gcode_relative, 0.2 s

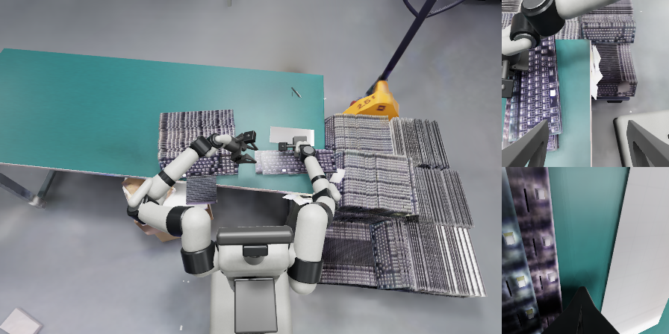R 630 -259 13, 47 0 -88, 88 0 47, 0. L 422 -21 290, -10 -80 -59, -99 12 0, 58. Camera -192 25 1299, 48 -3 -87, -3 -100 1

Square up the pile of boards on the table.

T1 G91 G1 X-6.2 Y0.1 Z-5.4 A0.1 B1.8 C0.0 S0.4
T2 G91 G1 X0.1 Y0.0 Z0.3 A0.0 B0.0 C0.0 S58.7
